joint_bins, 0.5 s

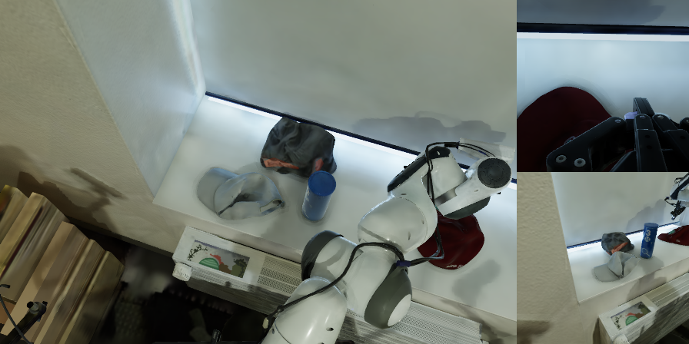R joints -31 57 -23 -68 33 147 136, 591 -641 146, 32 -34 -88, -37 -90 21, 0. Camera 49 4 1311, 45 -1 -89, 0 -100 1

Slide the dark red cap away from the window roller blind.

118 166 132 167 130 129 133 0
